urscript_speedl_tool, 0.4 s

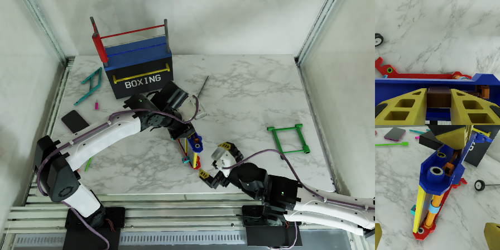R 84 778 321, -66 36 66, 63 -22 75, 92. L 9 743 422, 50 83 25, 43 1 -91, 19. Camera 946, 0 87 50, 100 -1 0

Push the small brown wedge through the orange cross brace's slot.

speedl(in_tool([0.000, 0.000, 0.000, 0.00, 0.00, 0.00]), a=5) # right
rq_move(1) # right
speedl(in_tool([0.001, 0.002, 0.000, 0.00, 0.00, 0.00]), a=5) # left
rq_move(255) # left
